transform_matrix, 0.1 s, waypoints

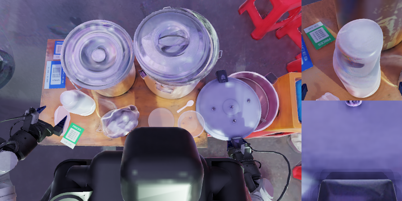R 136 -457 -8, 87 15 -47, 17 -99 0, 54. L 241 410 247, 74 -33 -59, -41 -91 0, 103. Camera 126 -6 1151, 18 0 -98, 0 -100 0
right matrix: 0.460 0.167 0.872 0.136 0.076 -0.986 0.148 -0.457 0.885 -0.002 -0.467 -0.008; gripper: 0.054
left matrix: 0.539 -0.409 0.737 0.241 -0.244 -0.913 -0.328 0.410 0.806 -0.003 -0.591 0.247; gripper: 0.103

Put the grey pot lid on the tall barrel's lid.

right matrix: 0.458 0.168 0.873 0.136 0.076 -0.986 0.150 -0.480 0.886 -0.002 -0.464 0.029; gripper: 0.013
